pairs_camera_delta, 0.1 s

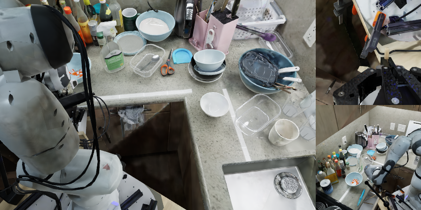R -348 105 940, 14 87 47, -78 39 -49, 6. Camera 880, 0 -54 -84

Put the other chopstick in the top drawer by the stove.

position x=-21 y=-9 z=+43 rotation rx=+8.3 ry=+3.3 rz=+0.9 grip=-6
